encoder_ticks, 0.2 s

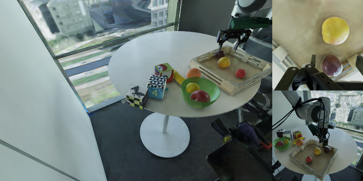R joints -37 24 19 -120 -14 142 29, 555 -190 97, 0 -1 -100, 59 81 -1, 73. Camera 143 533 496, 66 -24 -71, -42 -90 -9
1623,2322,2262,680,1888,3668,2377,73

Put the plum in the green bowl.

1578,2378,2305,766,1854,3612,2085,73
